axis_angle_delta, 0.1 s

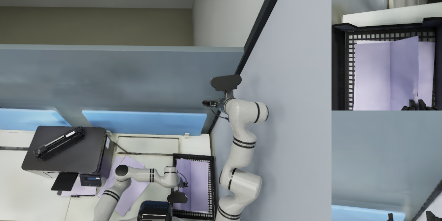R 520 -229 601, 61 8 -79, 15 -99 2, 62. L 239 -122 103, 0 -22 -98, 3 98 -22, 8. Camera 75 -43 1294, 49 2 -87, 3 -100 -1

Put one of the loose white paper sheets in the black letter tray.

left position: -0.3 1.5 -3.5; rotation: 1.00 0.00 -0.09 6.3; gripper: 0.0
